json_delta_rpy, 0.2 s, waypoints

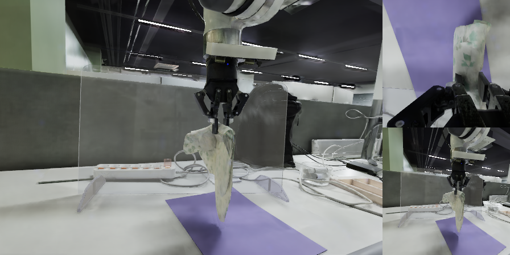R 444 73 245, -3 -5 -100, 21 98 -6, 24. Camera 55 324 291, 91 -40 -10, -40 -91 6

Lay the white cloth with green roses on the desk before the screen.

{"arm": {"position": {"x": 5.5, "y": 18.9, "z": -39.9}, "rotation": {"roll": -4.0, "pitch": -0.6, "yaw": -1.5}, "grip": 0.01}}
